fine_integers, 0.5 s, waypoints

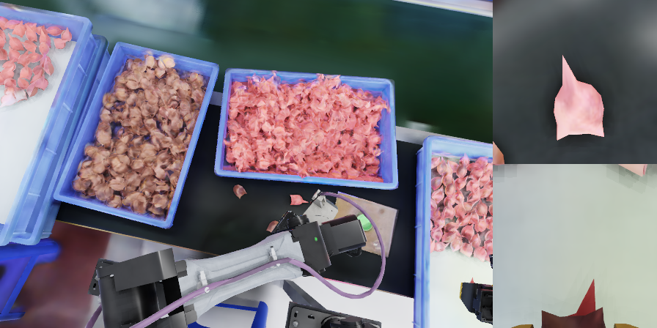R 157 -496 79, 30 1 -95, 11 -99 2, 24. L 193 -112 58, 17 -8 -98, -42 -91 0, 49. Camera 150 1 772, 24 5 -97, 21 -98 0
15657,-49595,7907,30964,1757,4731,2431,19277,-11161,5757,30155,-6640,2792,4932

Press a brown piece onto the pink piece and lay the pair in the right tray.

15225,-49483,6907,31406,1479,4399,2068,19235,-10965,5757,30170,-6676,2740,4994
